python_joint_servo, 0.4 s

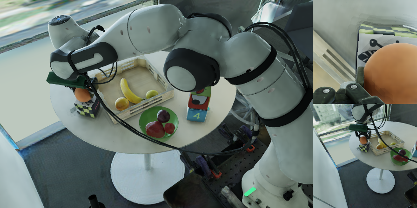R joints 29 50 -4 -71 3 122 74, 676 334 107, 0 0 -100, 73 68 0, 68. Camera -72 493 879, 53 -37 -76, -57 -82 0
arm.servo_j([0.509, 0.876, -0.067, -1.247, 0.049, 2.123, 1.289])
arm.gripper.move(0.068)

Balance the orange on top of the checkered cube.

arm.servo_j([0.509, 0.876, -0.070, -1.247, 0.049, 2.118, 1.289])
arm.gripper.move(0.035)
